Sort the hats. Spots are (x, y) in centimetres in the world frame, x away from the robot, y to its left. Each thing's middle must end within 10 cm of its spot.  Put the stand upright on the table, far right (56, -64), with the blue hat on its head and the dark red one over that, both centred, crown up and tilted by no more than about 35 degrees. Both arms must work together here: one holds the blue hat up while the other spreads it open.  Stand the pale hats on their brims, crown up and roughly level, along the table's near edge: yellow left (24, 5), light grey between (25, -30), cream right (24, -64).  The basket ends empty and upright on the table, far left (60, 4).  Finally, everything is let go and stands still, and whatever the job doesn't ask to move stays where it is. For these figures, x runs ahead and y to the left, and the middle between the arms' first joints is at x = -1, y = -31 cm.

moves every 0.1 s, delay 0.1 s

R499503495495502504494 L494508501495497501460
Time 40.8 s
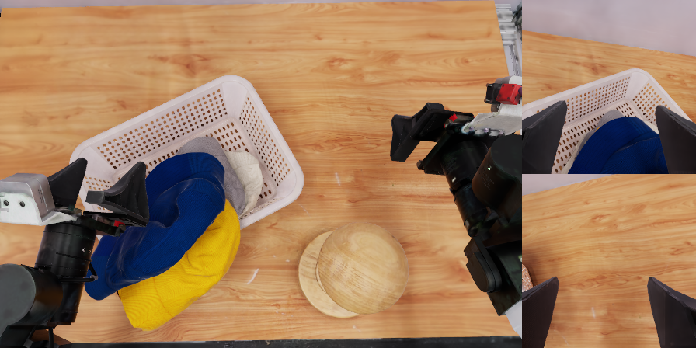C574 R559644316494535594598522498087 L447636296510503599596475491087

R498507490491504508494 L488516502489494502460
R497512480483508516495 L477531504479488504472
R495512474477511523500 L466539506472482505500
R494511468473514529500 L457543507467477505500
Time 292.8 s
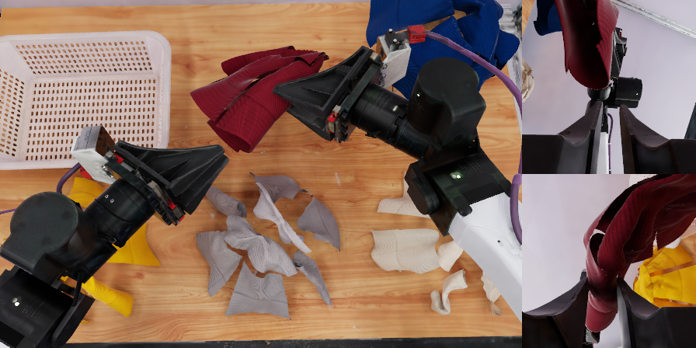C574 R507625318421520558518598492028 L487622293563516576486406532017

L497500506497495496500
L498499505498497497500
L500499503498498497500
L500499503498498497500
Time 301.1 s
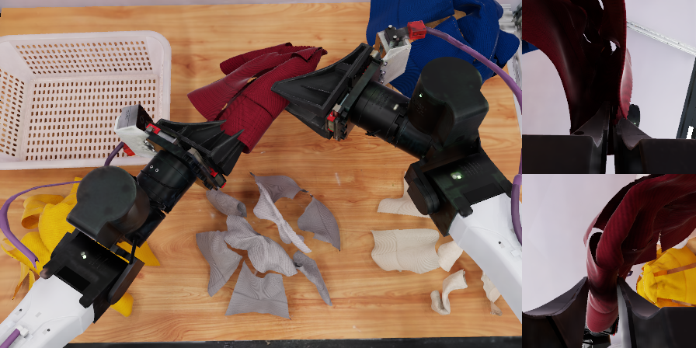C574 R506622317420516558517599495028 L496625305560507580476407526004

R500511499496500498490 L501510499504500505497
R501512499496500498490 L502511499502500504497
R500512499496500498490 L502510500500500503498
R501512499496501498490 L502511500499500503498
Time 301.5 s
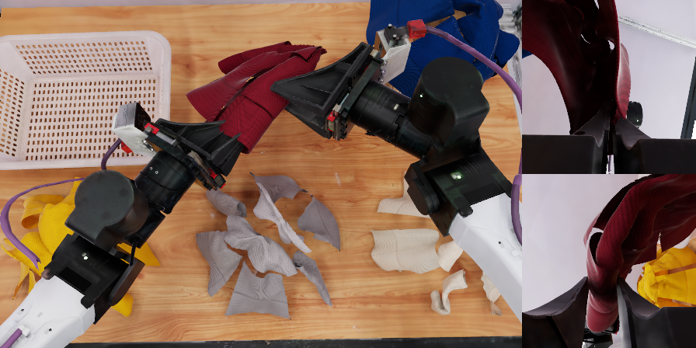C574 R506622317419516557516599496028 L496624305559504580478405521003

R501512500496501498490 L502511501498500503498
R501512500496501498490 L502510501497500502498
R501512500496501498490 L502510501497500502498
R501511500496501498490 L502509501497500502498
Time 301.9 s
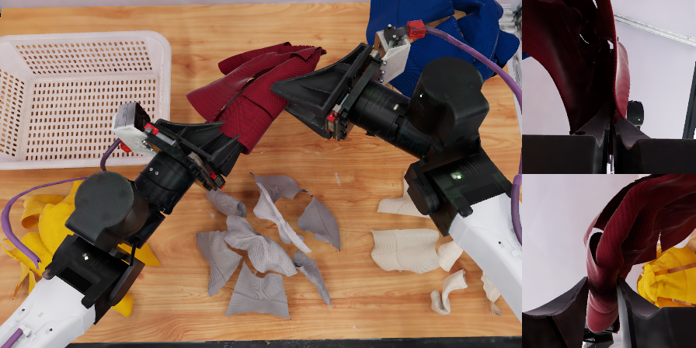C574 R506622317419516557516599496028 L496625305559504580479404520002

R501510500496501498490 L502508501497500502498
R501508500497501499490 L501507500
R500507500 L501505500
R500505500 L500504501
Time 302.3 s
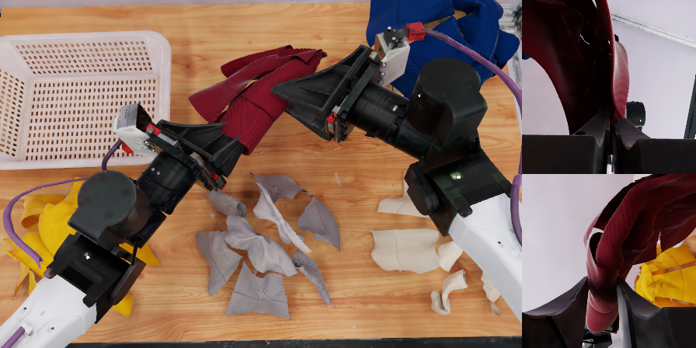C574 R506624317420518557518598494028 L496626305559506580479405522002

R500502500 L500502501
R501501501
hold
hold
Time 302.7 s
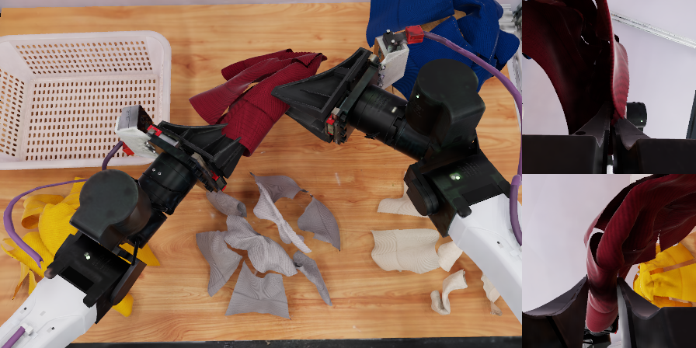C574 R506625317420519557518598493028 L496627305560507580480405523002

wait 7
R500499500500500500515
R500499500500500500515
R500498500500500500514
R498494499
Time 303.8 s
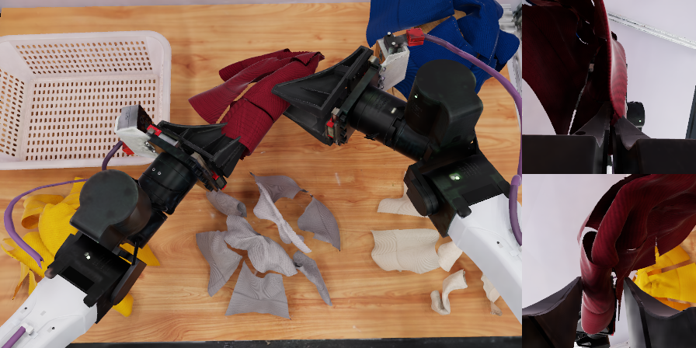C574 R507626317422521558520598490042 L496627305559506580480405523002

R498493498502498502500
R498493498502498502500
R498493499502498502500
R498493499502498502500
R498493499502498501500
R498493499502498501500
R498493499
R499493499
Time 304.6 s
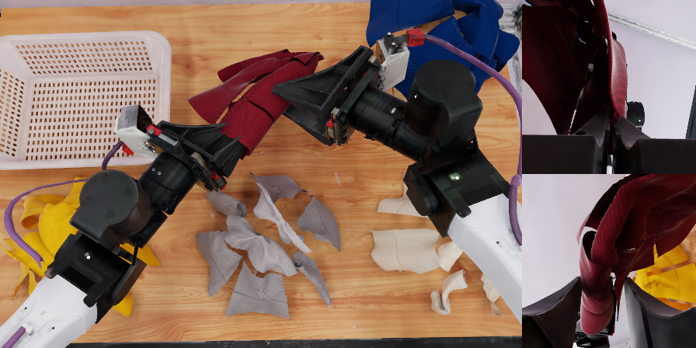C574 R507626318422521558520598490042 L496627305559506580480405523002

R501493498
R502493497
R503494496
R502495496
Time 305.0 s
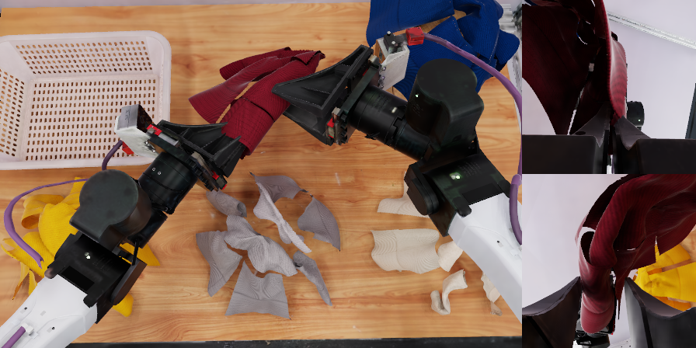C574 R507626317421521557519598491042 L496626305559506580480405522002

R502495497
R502495497
R502495497
R502495497
R502495497
R502495497
R502495497
R501496497
R501497498 L499502500
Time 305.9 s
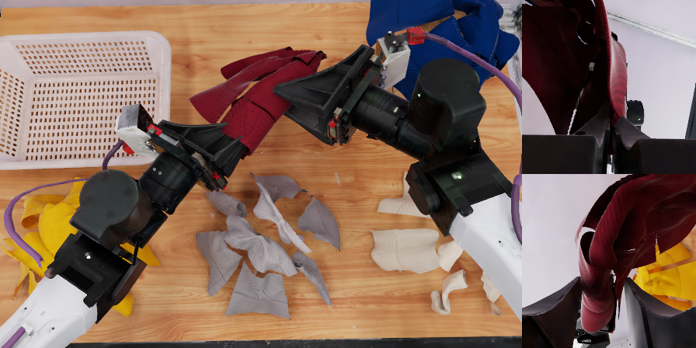C574 R507625317420520557519598491042 L496626305559506580480405522002

R501498499 L499503500
L499504500
L499504500
L499504500
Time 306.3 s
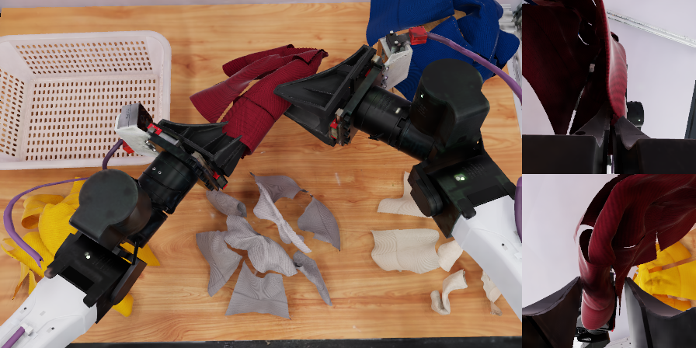C574 R507625316420520557519598492042 L496626305559506580479405522002

L499504500
L499504500
L499504500
L499504500
L499504500
L499504500
L499504500
L499504500
L499504500
L499503500
L500503499
L500503499
L500503499
L500503499
R500498500500501501460 L500503499
R500497500500501501460 L500503499
R501497500500501500472
R500495499500500500474 L499498500
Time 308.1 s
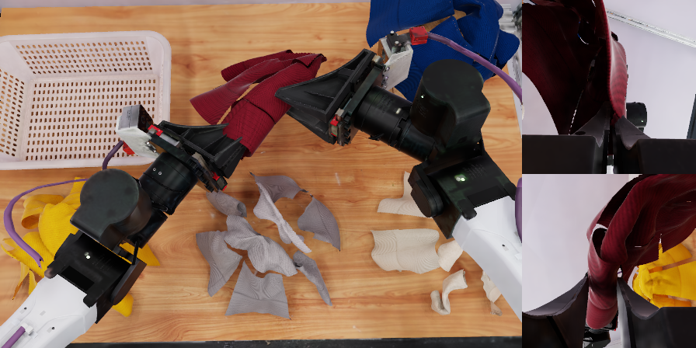C574 R508625316420520557519598492027 L496627305560507580480405523002

R500495499500500500474
R500495500500500500474
R500495500
R500495500
R500495500
R500494500 L499498501
R500494500 L500498501
R501494500 L500498501
R500495500
R501496500
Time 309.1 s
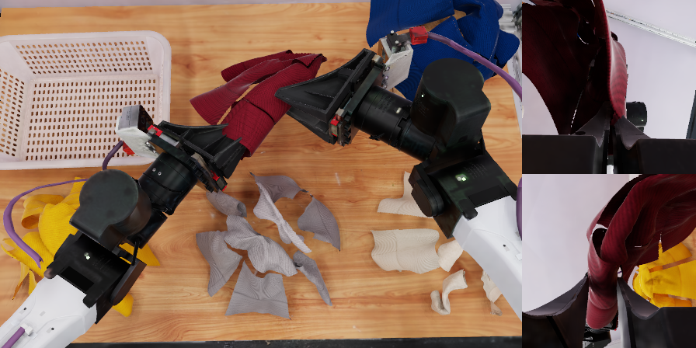C574 R508624316420521557519598491027 L496627305560507580480405523002

R500497500
R500498500
R500498500
R500498500
R500498500
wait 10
L500501501500499500514
L500501501500500500512
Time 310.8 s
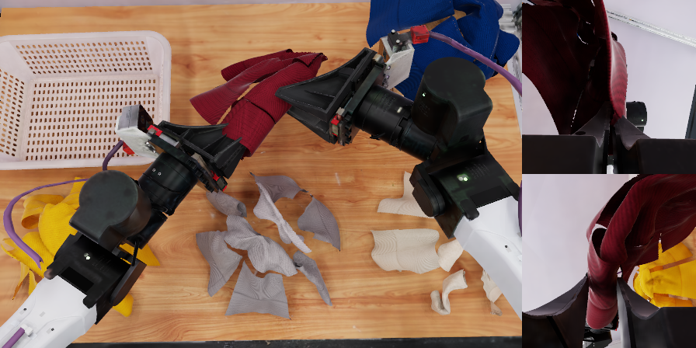C574 R508624316421521557519598491027 L496626305560506580480405523003

L500501501500500500510
L504502496500503500500
L505503495499505500500
L505503495499505500500
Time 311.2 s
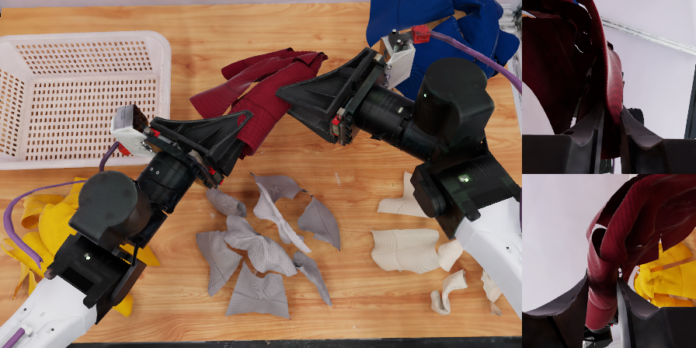C574 R508623316421520557519598492027 L495626306556505583478405521014

L505503495499504501500
L504504496499503501500
L495503489
L488503480
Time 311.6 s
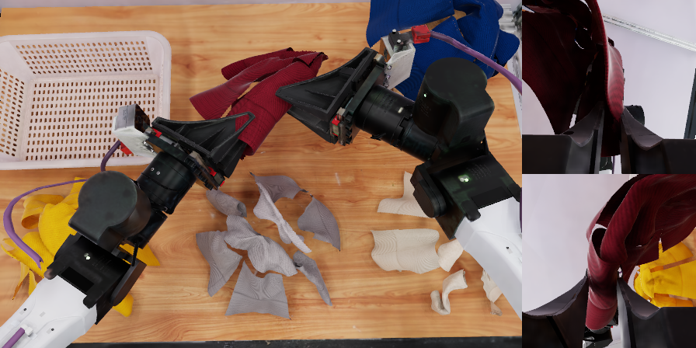C574 R508623316421520557519598492028 L496625306558505581479405521014

L479503470
L472499464
L470501473501503500500
L471509485500505500500
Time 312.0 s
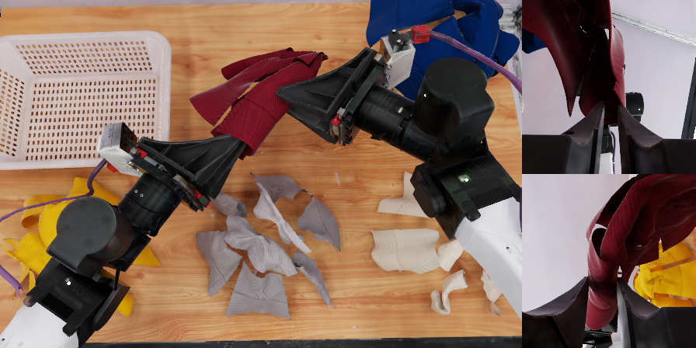C574 R508623316420520557519598492028 L490625297559504581478405520014

L472523503500509501500
L475529512501513501500
L478526514504516500500
L481522513505518499500
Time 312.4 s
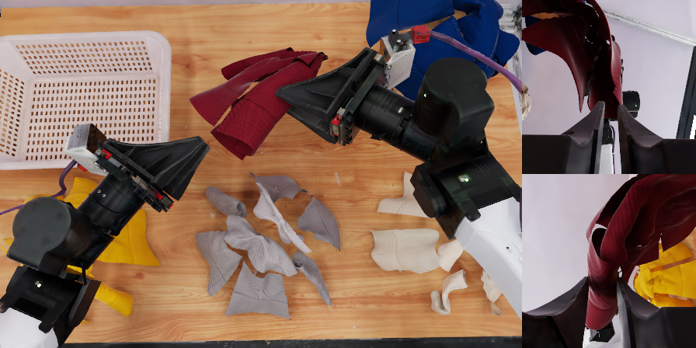C574 R508623316420520557519598492028 L479630300562504579479405522014

L488513504507518499500
L492506499507516499500
L499497493507512499500
L503493492506509499500
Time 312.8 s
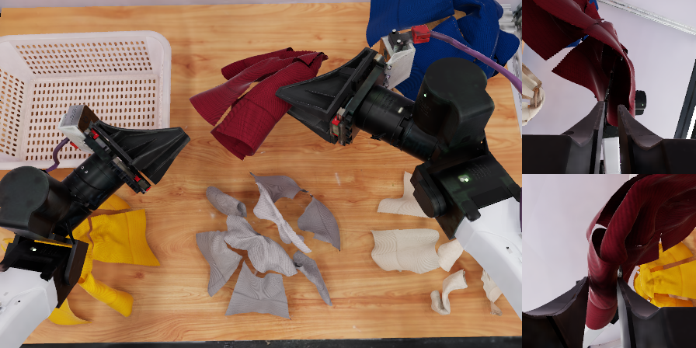C574 R508623316420520557519598492028 L472637306571503571481405523014

L504492493505505499500
L502494496503503499500
L501496499
L500498500
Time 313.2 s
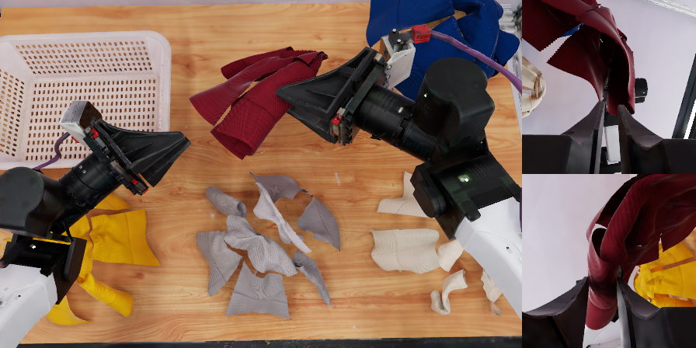C574 R508623316420520557519598492028 L473636304575499566482404520014

hold
hold
hold
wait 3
L507503506500499500486
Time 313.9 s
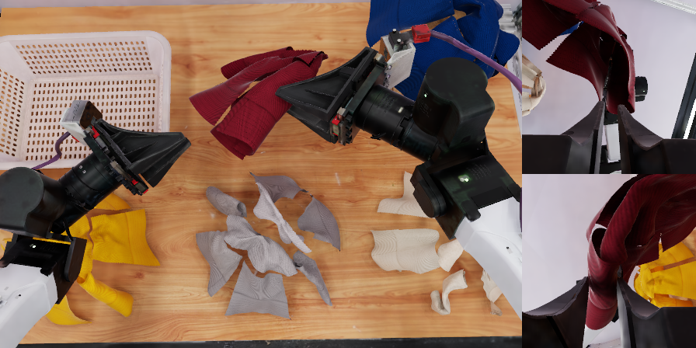C574 R508623316420520557519598492027 L473636304575499566482404520014

L514507510500499500486
L522507516500500500493
L527504518
L529496520
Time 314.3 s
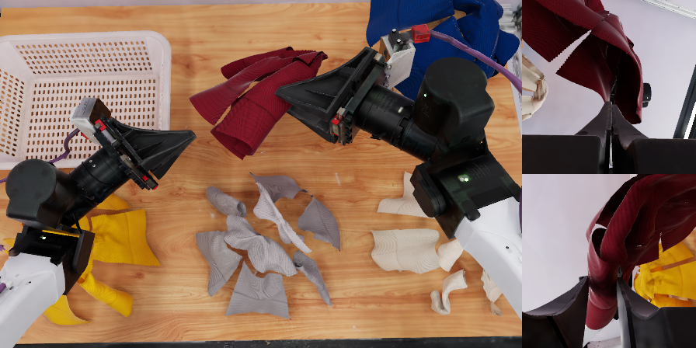C574 R508623316420520557519598492027 L476639307575501566482404522000

L528491521503499499500
L528488522503498500500
L528488522502498500500
L523483520
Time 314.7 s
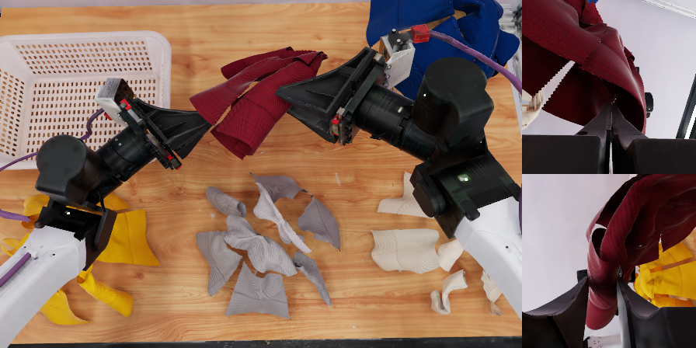C574 R508623316420520557519598492027 L484638314576499565481404520000

L519481518
L510475515
R498502498 L506470511
R498503497 L503468509
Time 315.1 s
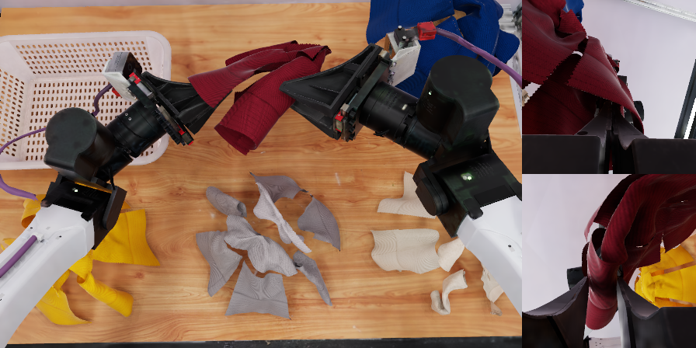C574 R509622317422519559518598493027 L488630321575497566480404518000

R498505497 L501465507
R498505497 L499461506
R498505497 L498457505
R498505497 L497461503
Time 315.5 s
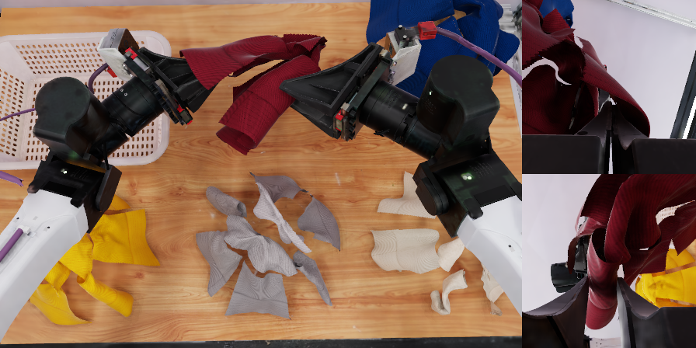C574 R509622318422519559518598493027 L488622325575500566481404521000

R498505497 L497465501
R498505497 L497474499
R499505498 L499484496
R499505499 L499488496
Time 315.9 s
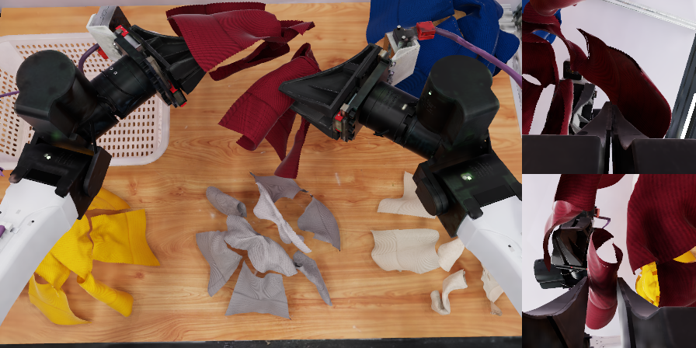C574 R509622317421519558518598493027 L488615326575500566482404522000

R499504499 L498488495
R499503499 L498487495503500500500
R499502499 L499486495504500500500
R499502499 L499485495504500500500
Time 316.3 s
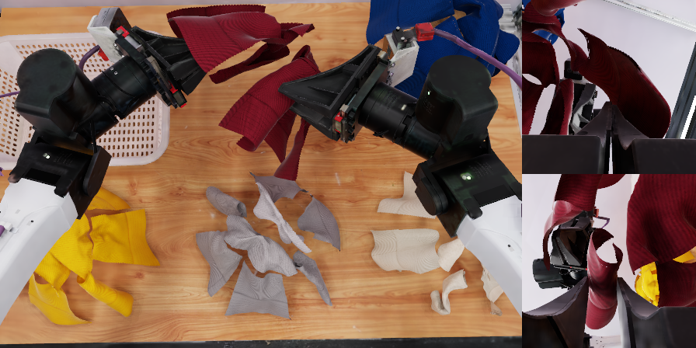C574 R509623317421520558518598492027 L488616326575502566482404523000

L499485495504499500500
L499487495504499499500
L499489496504499499500
R502502502 L499491498503500499500
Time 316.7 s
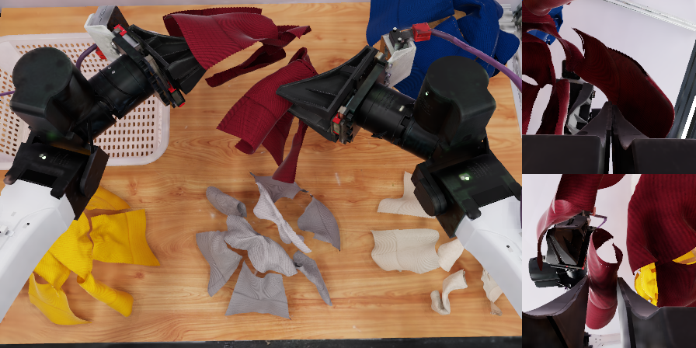C574 R508623316420519557519598492027 L487614326575502566482404523000

R504502503 L500494499
R504502503 L500495499
R503502503 L500495499
R503502503 L500495499
R503502503 L500495499
R503502503 L500495499
R503502502 L500496499
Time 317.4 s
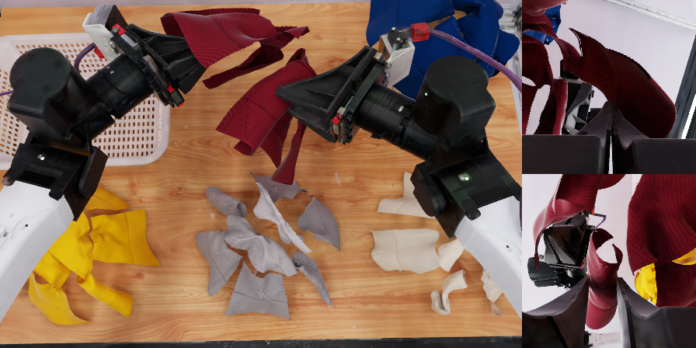C574 R507622316420519556518598493027 L487613326575501566482404522000

R503502502 L500496499
R502502501 L500497499
R501502501 L500498499
R501502500 L500498499
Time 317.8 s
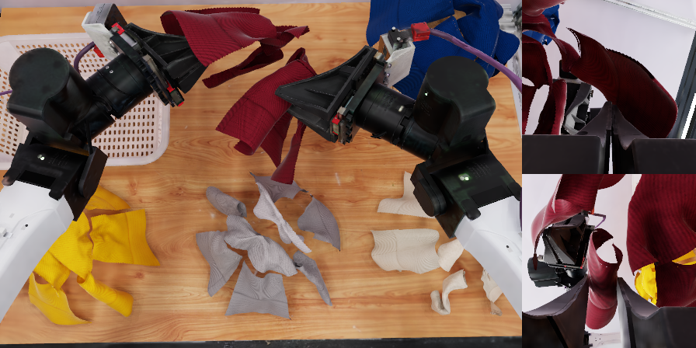C574 R507622316420519556518598493027 L487613326575500566482404521000

R501502500 L500498499
R501502500
R501502500
R501502500 L494506493
R501502500 L488514486
R500502500 L479524477500499501500
R500502500 L474534471
